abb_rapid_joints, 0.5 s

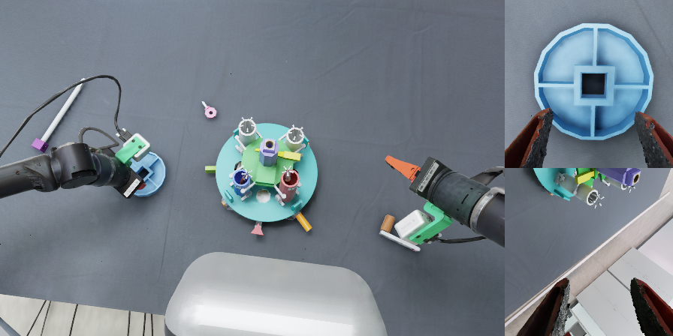R joints 60 111 -29 -16 -55 -71, 368 -186 360, 52 53 -66, 9 74 67, 41. L joints -18 117 -58 30 65 -29, 378 312 51, 20 -15 -97, -59 -81 0, 57. Camera 159 23 1027, 26 3 -96, 10 -99 0
T_ROB_R: MoveAbsJ [59.7,110.5,-29.4,-16.4,-55.4,-70.7], vmax, fine, tool0;
T_ROB_R: g_MoveTo 41.1;
T_ROB_L: MoveAbsJ [-17.7,117.4,-57.7,29.5,64.6,-28.7], vmax, fine, tool0;
T_ROB_L: g_MoveTo 57.0;

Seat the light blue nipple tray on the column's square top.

T_ROB_R: g_MoveTo 41.6;
T_ROB_L: MoveAbsJ [-16.3,118.2,-59.1,30.7,63.6,-28.6], vmax, fine, tool0;
T_ROB_L: g_MoveTo 57.7;
